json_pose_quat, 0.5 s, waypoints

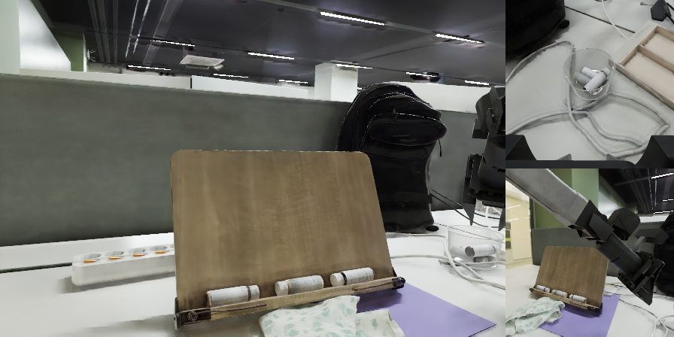R 364 -317 134, 47 -60 -65, -82 -57 -6, 40. Camera -9 322 281, 91 -41 -10, -40 -91 3
{"arm": {"position": [0.364, -0.317, 0.134], "rotation": [0.168, 0.798, -0.433, 0.384], "gripper": 0.040}}

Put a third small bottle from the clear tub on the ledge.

{"arm": {"position": [0.402, -0.402, 0.131], "rotation": [0.178, 0.822, -0.338, 0.422]}}
